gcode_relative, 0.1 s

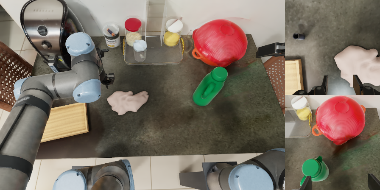R 371 -357 414, 47 1 -88, 0 -100 -1, 87. L 403 235 162, 8 1 -100, 14 -99 1, 44. Camera 32 65 847, 43 -2 -90, -3 -100 1

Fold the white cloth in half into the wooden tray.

T2 G91 G1 X0.6 Y-3.3 Z-15.2 A0.0 B0.3 C0.1 S39.0
